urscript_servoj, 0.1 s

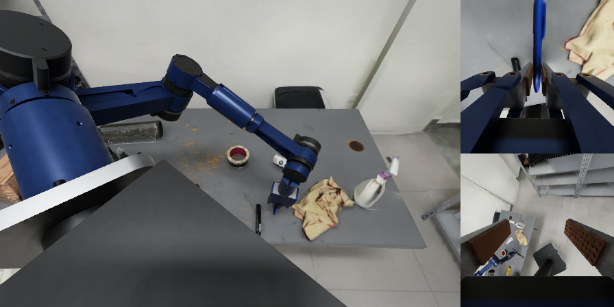R joints 98 -11 -121 -54 -139 -78, 254 -503 769, 59 2 -81, -51 -76 -39, 75. L joints 22 82 -68 117 -66 76, 392 148 97, 18 10 -98, 41 -91 -2, 12. Torso joints 281. Base. Head 40 51. Camera 6 39 871, 47 41 -78, 65 -76 -1
servoj([1.7026, -0.1950, -2.1122, -0.9435, -2.4314, -1.3589]) # right
rq_move(0) # right
servoj([0.3817, 1.4289, -1.1840, 2.0413, -1.1514, 1.3291]) # left
rq_move(215) # left
set_torso([0.281])
set_base([0.000, 0.000, 0.0000])
set_head([0.6993, 0.8986])

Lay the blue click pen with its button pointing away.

servoj([0.5253, 1.3501, -1.3584, 2.2173, -1.1735, 1.1404]) # left
rq_move(255) # left
set_head([0.6970, 0.8999])
